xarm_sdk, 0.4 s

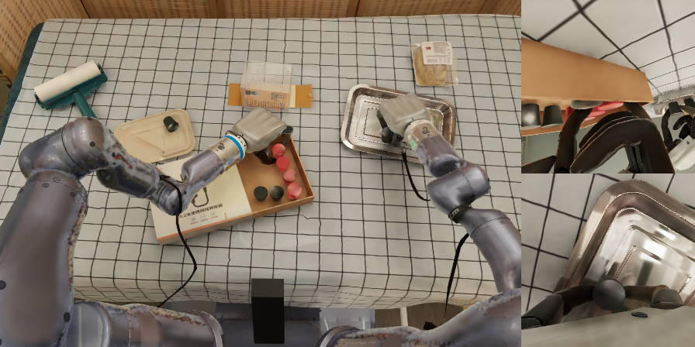R 487 -247 24, -3 8 -100, 95 32 -1, 23, tips -1 97 113, -16 119 139, -25 79 102, -36 79 79, -53 78 71. L 429 3 27, -25 -67 -70, 85 -50 17, 32, tips 34 92 115, 61 119 134, 54 77 86, 61 79 67, 72 81 52. Camera -3 -1 860, 41 4 -91, 7 -100 -2
right.set_servo_cartesian([487.0, -246.9, 24.0, -179.7, -4.9, 108.4])
right.set_gripper_position(184)
right.move_thumb(-1.2, 97.3, 112.6)
right.move_index(-15.5, 118.8, 139.5)
right.move_middle(-25.4, 78.7, 102.3)
right.move_ring(-36.2, 78.5, 78.7)
right.move_little(-52.6, 78.5, 71.1)
left.set_servo_cartesian([428.9, 2.5, 26.6, 166.0, 43.9, 49.6])
left.set_gripper_position(272)
left.move_thumb(33.8, 91.7, 115.4)
left.move_index(60.7, 119.4, 133.6)
left.move_middle(53.7, 76.5, 85.9)
left.move_ring(60.8, 78.9, 67.2)
left.move_little(71.5, 80.9, 51.8)

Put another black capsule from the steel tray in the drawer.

right.set_servo_cartesian([473.2, -231.2, 84.9, -180.2, -4.7, 112.5])
right.set_gripper_position(0)
right.move_thumb(-1.2, 97.3, 112.7)
right.move_index(-15.5, 118.6, 139.4)
right.move_middle(-25.4, 78.7, 102.2)
left.set_servo_cartesian([428.1, 4.3, 58.8, 166.2, 44.0, 49.7])
left.set_gripper_position(340)
left.move_thumb(33.6, 92.0, 114.9)
left.move_index(60.6, 118.9, 133.5)
